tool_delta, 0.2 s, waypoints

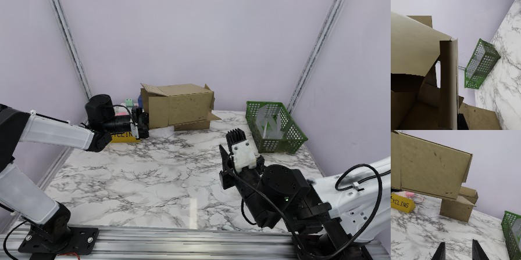R 97 342 340, -32 -1 95, 92 -22 31, 26. L -95 388 507, 98 -1 21, 8 94 -32, 2. Camera 640, 3 64 77, 100 -5 0

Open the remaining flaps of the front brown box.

R498490523498498518499 L512523497496506537498
